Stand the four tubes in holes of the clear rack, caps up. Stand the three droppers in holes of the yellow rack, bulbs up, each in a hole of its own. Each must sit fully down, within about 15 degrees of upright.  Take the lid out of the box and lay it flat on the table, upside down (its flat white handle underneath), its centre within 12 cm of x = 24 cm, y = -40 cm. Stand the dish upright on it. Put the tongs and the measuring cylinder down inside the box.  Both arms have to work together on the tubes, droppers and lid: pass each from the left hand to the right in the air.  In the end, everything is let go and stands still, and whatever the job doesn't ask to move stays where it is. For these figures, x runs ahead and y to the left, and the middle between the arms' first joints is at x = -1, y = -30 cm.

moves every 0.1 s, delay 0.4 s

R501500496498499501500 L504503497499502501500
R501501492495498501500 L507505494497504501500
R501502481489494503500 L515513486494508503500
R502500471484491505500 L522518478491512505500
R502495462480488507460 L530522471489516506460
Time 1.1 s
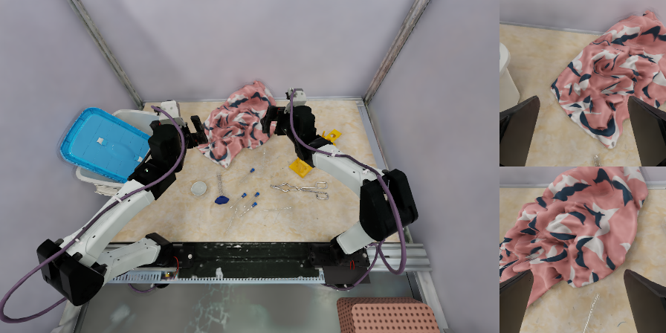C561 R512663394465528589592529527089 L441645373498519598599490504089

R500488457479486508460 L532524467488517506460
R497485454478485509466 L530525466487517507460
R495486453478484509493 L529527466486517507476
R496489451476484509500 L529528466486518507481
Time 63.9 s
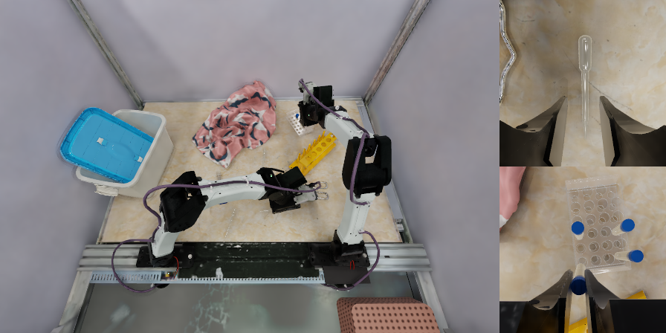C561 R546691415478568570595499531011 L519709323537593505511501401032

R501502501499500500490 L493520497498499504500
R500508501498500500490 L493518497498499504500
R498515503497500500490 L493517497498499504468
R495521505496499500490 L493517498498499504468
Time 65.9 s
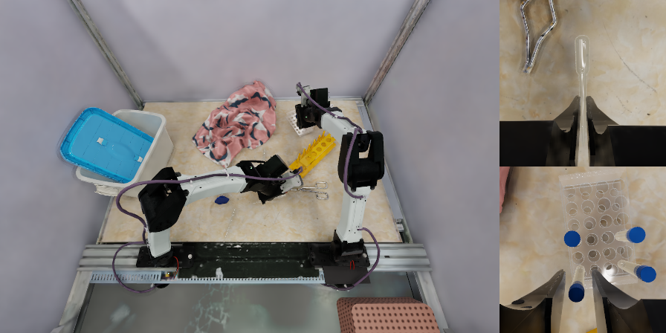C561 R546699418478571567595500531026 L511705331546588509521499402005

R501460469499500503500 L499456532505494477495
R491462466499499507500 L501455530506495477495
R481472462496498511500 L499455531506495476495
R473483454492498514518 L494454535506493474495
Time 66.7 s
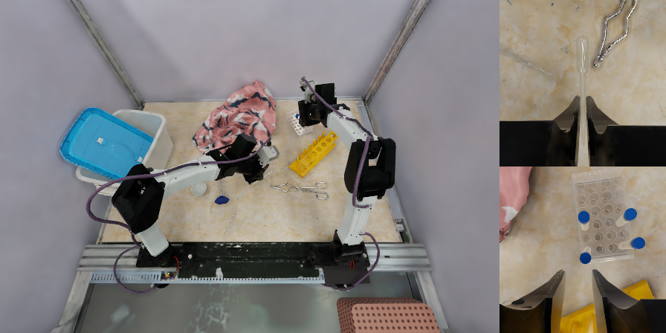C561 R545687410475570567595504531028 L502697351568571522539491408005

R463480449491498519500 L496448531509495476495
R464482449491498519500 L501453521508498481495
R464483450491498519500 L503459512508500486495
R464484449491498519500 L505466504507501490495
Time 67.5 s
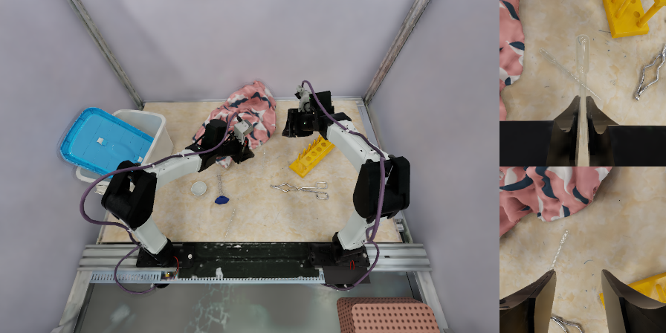C561 R527679388453568557589535531044 L494687371580546537551480416005

R465479457494498520500 L501477501505501496495
R465483470495498517500 L500487502503500498495
R467488481496499515500 L500498501
R471495499498499511500 L499504502
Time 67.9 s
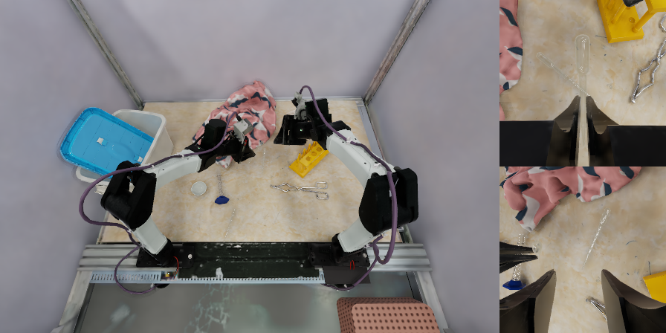C561 R517675376443564551582550528044 L495685371582543537549479416005

R476501507498499508500 L499505502
R481507512498499505500 L499505502
R483506513499499503500 L499505501
R485498512501499503500 L500505501
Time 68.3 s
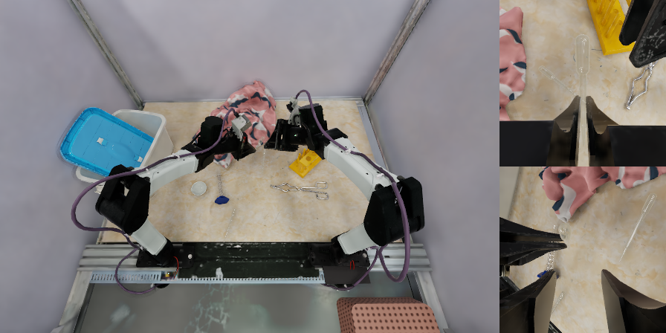C561 R508671369434558548574562526044 L495679371584538539548481414005

R486492510503499504500 L500505501
R489492510503499503500 L500505501
R490495509502499503500 L500504501
R490497508 L500504501
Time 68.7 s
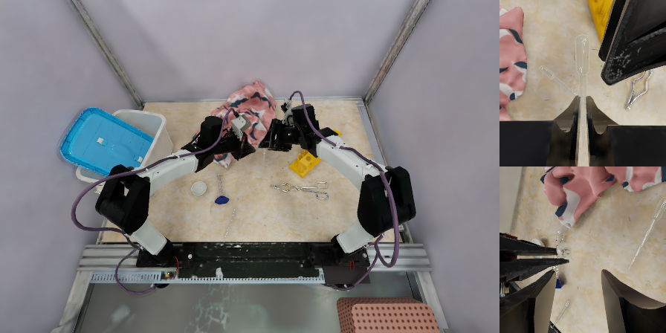C561 R503675372433559546573565523044 L495679371584538539548481414005

R491498506 L500503501
R492497504
R493495503 L501498502
R494494502502500502500 L501497502
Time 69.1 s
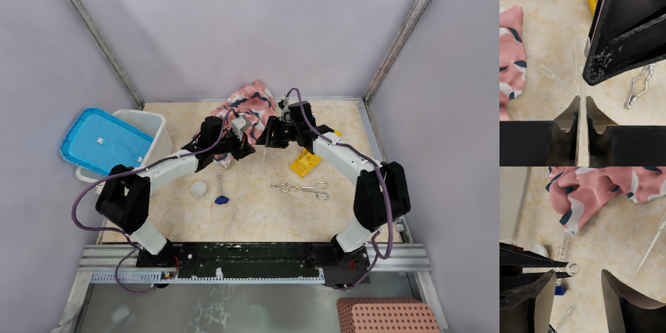C561 R501674375432557546572565524044 L495679371584539538548481415005

R494494501502500502500 L501497502
R495495501 L501498501
R496495501
R497496501
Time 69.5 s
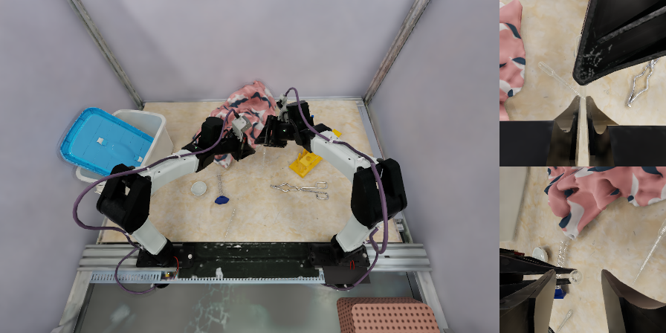C561 R500675377432557546572565524044 L495680371583540538549480415005

R497496501
R498497500
R499498500
hold
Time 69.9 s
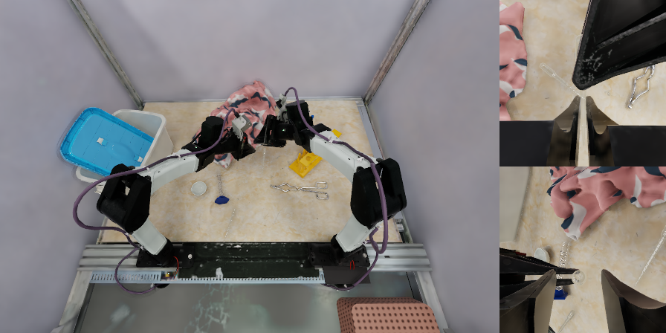C561 R499675377432557546571566525044 L495680371583540539549481415005

hold
hold
hold
R503501501
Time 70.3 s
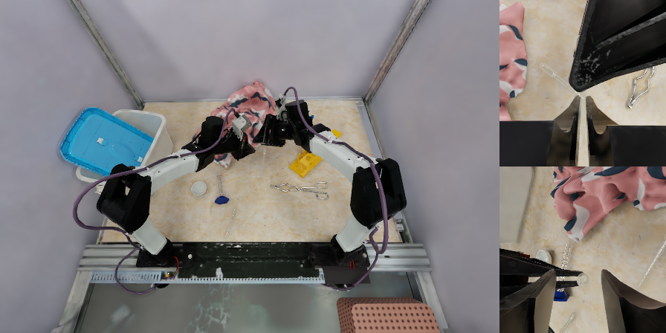C561 R498674377431555547571566525044 L495680371583540539549481415005

R505501502
R505502502
R506503502
R504503501
R504503501
R504503501
R504503501
R504503501
R503503500
R502503499500499500460
R500503498500498500460
R500503498500498500468
R500503498500499500491
R500503498500499500491
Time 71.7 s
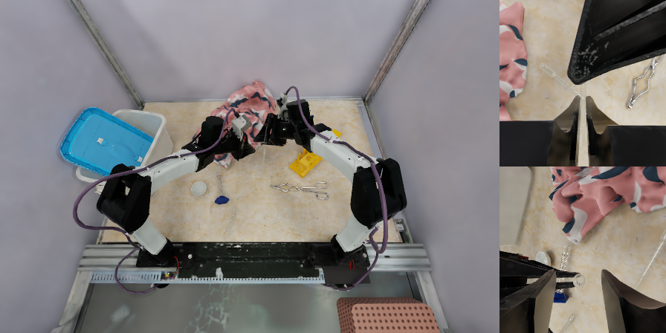C561 R499674378432555548571566525038 L495680371583540539549481415005

R500504498499499500491
R500503498 L499500499500500500519
R500503498 L498499499500500500519
R501503498499500499491 L491496494500500500517
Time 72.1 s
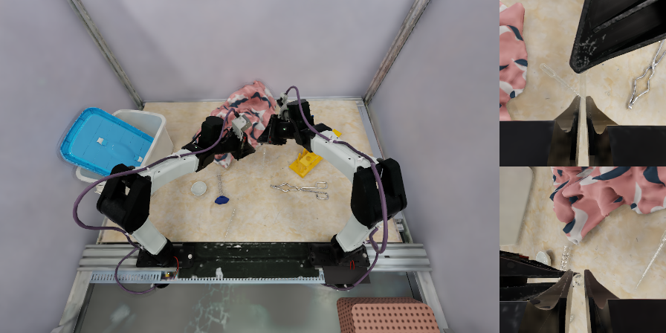C561 R499674378431555548570566526011 L495680371583539539549481415005

R503503499 L484494489
R512500501502503496491 L479496477497497503500
R522496502505505494491 L477498464494495505500
R535492504509508490491 L480503454491492508500
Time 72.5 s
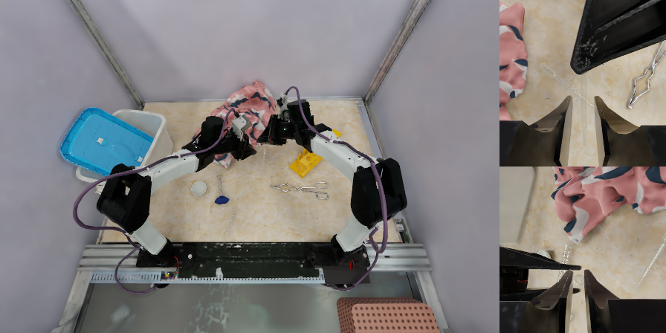C561 R499674378430554547570567527011 L495680371583540539549481415021

R546484504512510488491 L482511450488489511500
R551475505515511487491 L485521446485487513509
R553472505516512486491 L483527445483485515509
R553476505515512485491 L479529447482483515507
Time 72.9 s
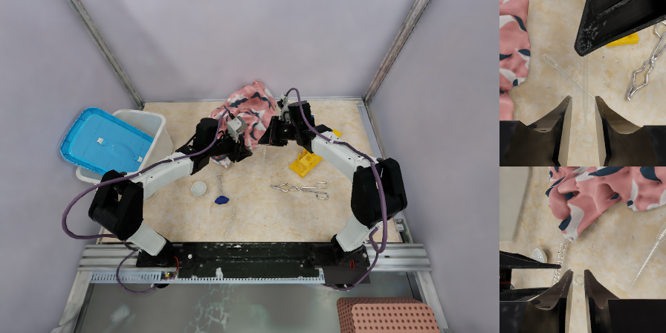C561 R500676378431555547571566527011 L491679369582541541551481416023

R553482503514512484491 L476529449482481516500
R554485503513512484491 L475528449483481516500
R555485502513512484491 L475529449483480516500
R555483503513512484491 L473529448483480516500
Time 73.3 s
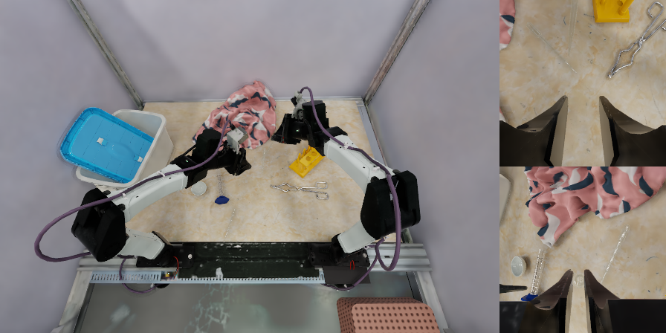C561 R515671379442555560579554528011 L489679354573552544561479423031

R554481503514512484491 L472529449483480517500
R554480503514512484491 L470529450483480517500
R554480503515512484491 L470528450484480517500
R554478505516512485491 L471528455486481516500
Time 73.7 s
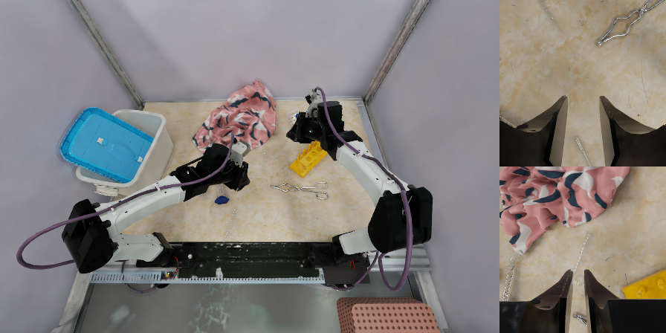C561 R527668380452554570587542527011 L487682342562564545571478433031

R553476506517512485491 L473528461489482514500
R553473507517512485491 L476530474492486511500
R550472507517511486491 L478533484495489509500
R538475506514509489491 L479531491497492508500
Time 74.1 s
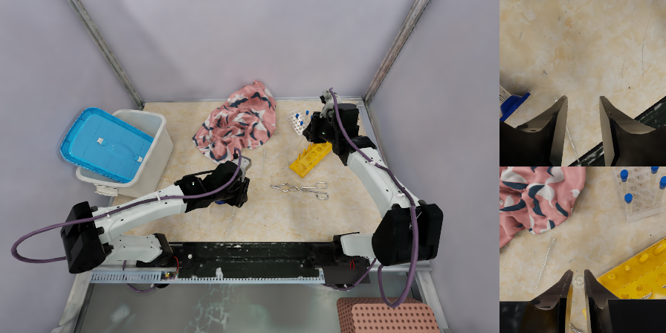C561 R543666381468551580594525522011 L484689325546579542583479448031

R533477505513508490491 L483524494498495507500
R528479504512507491491 L489515496499497505500
R528480504511508491491 L492511497500498504500
R526480503510508493491 L491512497500498504500
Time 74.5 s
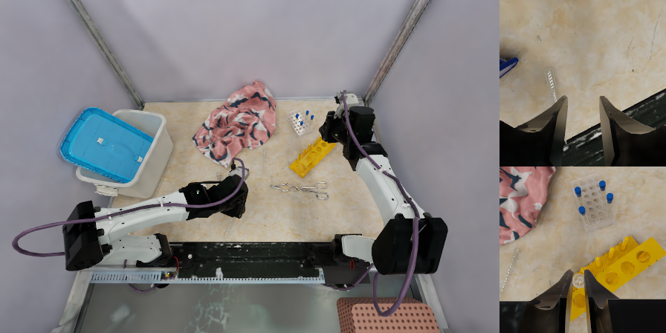C561 R558662382481544588598511516011 L480695318536584540589481459031

R521483504508507494491 L490512497500498504500
R517488504507506495491 L490511496500498504500
R515491503505505496491 L489511496500498505500
R514494503504505497491 L489511496500498505500
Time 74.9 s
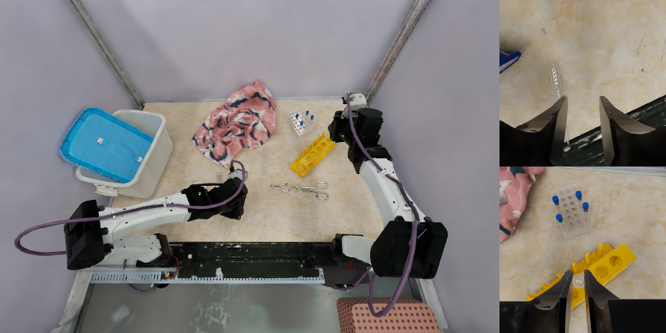C561 R565661383487540591599503513011 L480697317534585540590482461031

R512494503503505498491 L489511496500499505500
R509496504502505498491 L490510496500499505500
R507500505501504499491 L492506497500499503500
R507500504501504499491 L496503499
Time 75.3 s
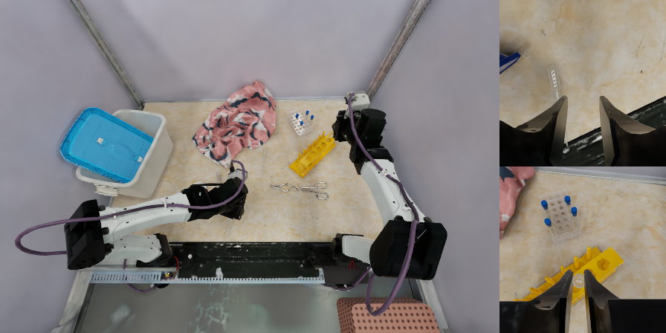C561 R568661383490537592599499511011 L480697318534585540590482461031

R506499504501504499491 L496502499
R506497503501504499491 L498500499
R506495503502504499491 L498500499
R506495503502504499491
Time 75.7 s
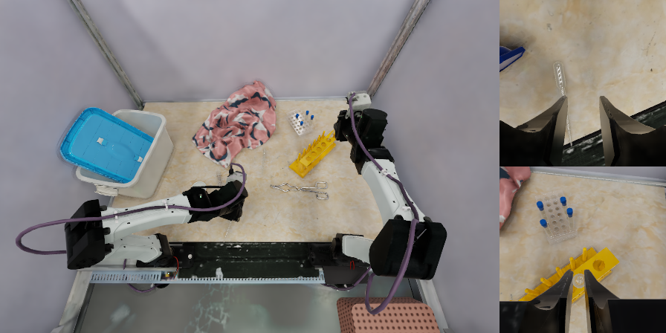C561 R569661384491537592599498510011 L478700317531586541591485462031

R506495502502504499491
R505495502502504499491
R504496502501503500491
R503497501
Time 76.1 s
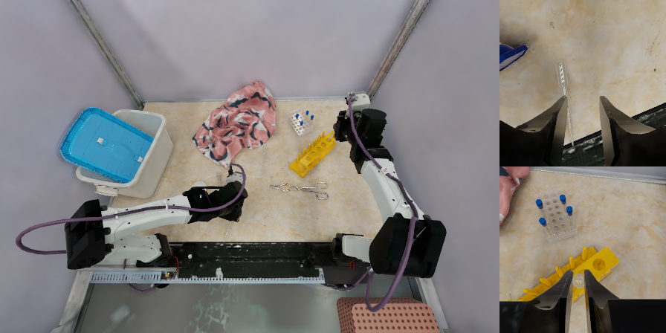C561 R569662384491538592599498511011 L477700317530586541592485463031

R502498501
R500497501
R499497501
R499498501
